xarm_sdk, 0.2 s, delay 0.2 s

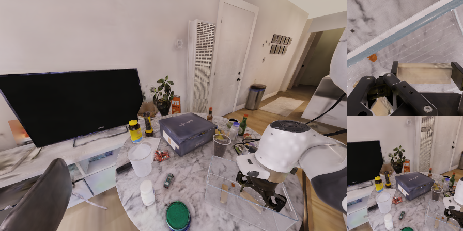R 295 149 29, -1 0 -100, -99 16 1, 75. Camera 331 530 527, 65 -61 -44, -69 -72 -3
arm.set_servo_cartesian([295.0, 149.4, 29.0, 179.5, -0.3, -99.1])
arm.set_gripper_position(717)

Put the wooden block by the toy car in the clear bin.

arm.set_servo_cartesian([308.2, 155.4, 16.7, 180.0, 0.5, -99.3])
arm.set_gripper_position(340)
